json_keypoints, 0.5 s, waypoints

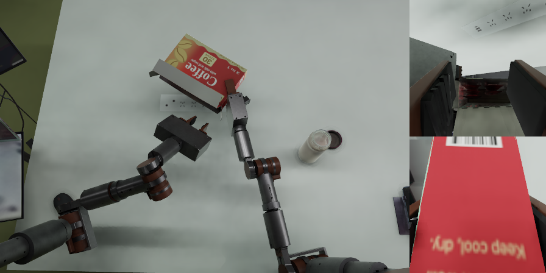R 641 -109 182, 98 21 1, 2 -1 -100, 42. L 513 -13 176, 66 -43 -61, 54 84 -1, 37. Camera 79 -39 1191, 36 1 -93, 1 -100 0
{"right": {"points": [524.0, -133.4, 180.8, 640.9, -108.5, 213.6, 641.9, -109.0, 151.4]}, "left": {"points": [432.9, 38.6, 249.3, 527.8, 11.4, 175.4, 497.4, -36.4, 175.8]}}

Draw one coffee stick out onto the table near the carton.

{"right": {"points": [523.9, -133.4, 180.3, 640.8, -108.6, 212.3, 641.8, -109.0, 151.9]}, "left": {"points": [439.7, 32.4, 242.9, 534.6, 2.7, 170.8, 506.7, -41.0, 170.8]}}
